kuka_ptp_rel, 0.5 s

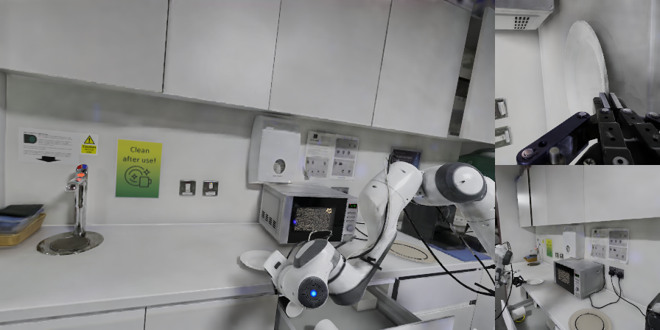R joints 28 36 33 -108 -96 101 45, 531 432 33, 86 -34 -38, -36 12 -92, 5. Camera -113 967 491, 86 -51 -10, -50 -86 11

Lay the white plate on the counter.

PTP_REL {A1 0.25, A2 0.98, A3 -0.26, A4 0.29, A5 -0.38, A6 -0.03, A7 0.59}
GRIP(0.0)
